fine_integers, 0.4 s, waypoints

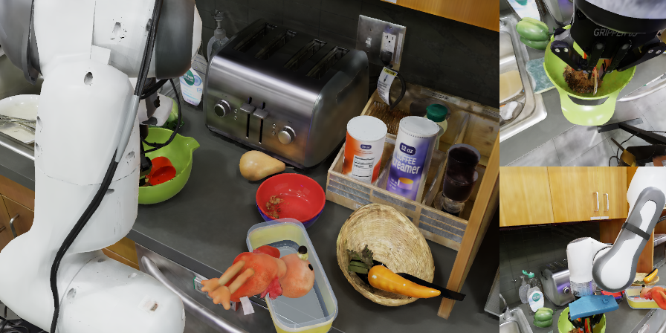R 315 392 60, 0 0 -100, -20 -98 0, 23. Camera -175 -479 978, 50 54 -68, 73 -68 0
31526,39229,5954,31254,-3128,78,2253

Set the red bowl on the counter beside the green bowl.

31725,39118,8570,31227,-2505,134,2569
